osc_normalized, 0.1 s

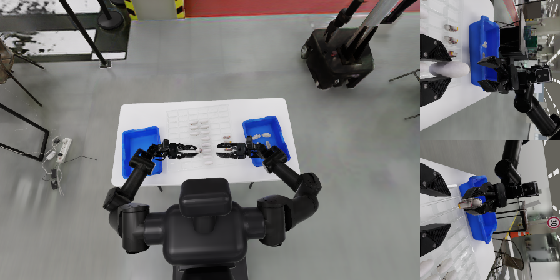R 399 -85 169, 14 97 -20, 97 -17 -15, 40. L 402 44 155, 2 -97 -25, -100 -3 0, 22. Camera 6 -22 1328, 37 -2 -93, -5 -100 0

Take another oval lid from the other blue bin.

[0.033, -0.079, -0.006, -0.054, 0.036, -0.046, 0.21, 0.040, 0.012, -0.003, 0.073, 0.002, -0.001, 1.00]
